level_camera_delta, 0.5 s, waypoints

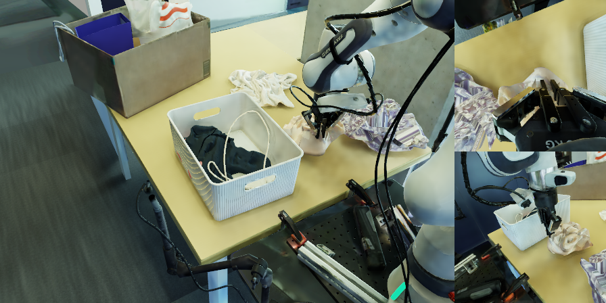R 292 752 974, 1 100 -3, -98 0 -19, 14. Camera 878, 0 65 76, 100 0 0

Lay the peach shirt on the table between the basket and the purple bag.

R513521464503497500540
